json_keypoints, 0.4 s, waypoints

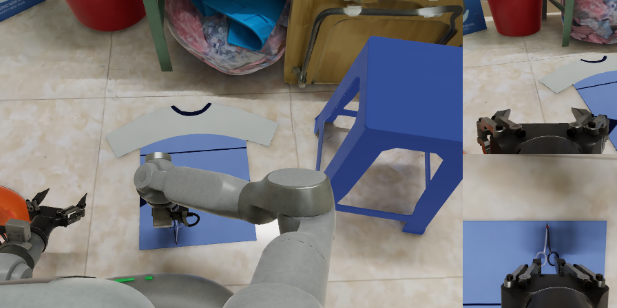R 382 -46 20, 0 0 -100, -5 100 0, 21. L 435 214 138, 82 -13 -56, -17 -99 -2, 97. Camera 24 -187 1167, 44 -2 -90, -4 -100 0
{"right": {"points": [382.3, -45.9, 140.0, 382.9, -66.6, 20.1, 380.7, -26.0, 20.0]}, "left": {"points": [336.4, 229.7, 204.8, 425.1, 156.8, 136.8, 444.5, 271.8, 138.8]}}

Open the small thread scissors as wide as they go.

{"right": {"points": [382.9, -45.8, 135.2, 383.5, -66.5, 15.2, 381.4, -26.2, 15.1]}}
